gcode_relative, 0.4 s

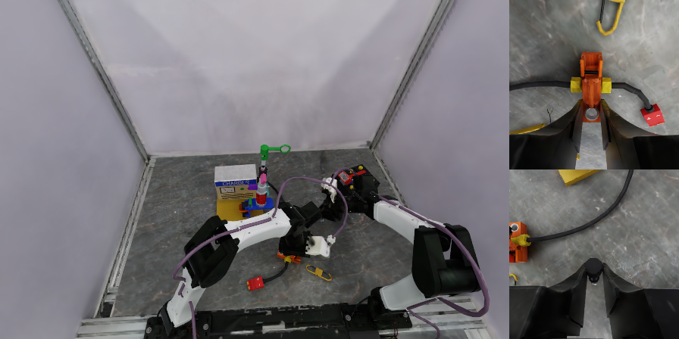R 335 -190 104, 36 76 -54, 90 -43 -1, 20. L 209 -59 58, -7 -23 -97, -94 33 -1, 24. Camera -123 67 893, 65 -2 -76, -5 -100 -2

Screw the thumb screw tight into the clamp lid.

T1 G91 G1 X0.0 Y0.0 Z0.0 A0.0 B0.0 C0.0 S0.0
T2 G91 G1 X1.9 Y3.5 Z-4.4 A-7.7 B3.5 C-1.1 S0.0
